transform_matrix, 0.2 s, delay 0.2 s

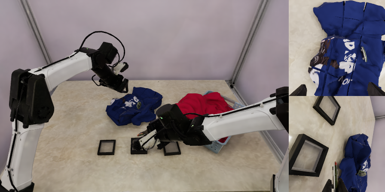R 254 8 91, 46 64 -62, 57 33 76, 7. L 472 132 157, 36 -33 -87, -57 -82 7, 78. Camera -174 15 648, 77 0 -64, 0 -100 0
right matrix: -0.684 0.567 0.459 0.254 0.699 0.327 0.637 0.008 0.211 0.756 -0.620 0.091; gripper: 0.007
left matrix: 0.737 -0.571 0.362 0.472 -0.473 -0.818 -0.327 0.132 0.483 0.070 -0.873 0.157; gripper: 0.078

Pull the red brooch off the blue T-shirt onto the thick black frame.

right matrix: -0.742 0.434 0.510 0.241 0.667 0.408 0.624 0.015 0.063 0.803 -0.592 0.078; gripper: 0.000
left matrix: 0.746 -0.567 0.350 0.472 -0.474 -0.821 -0.319 0.132 0.468 0.072 -0.881 0.150
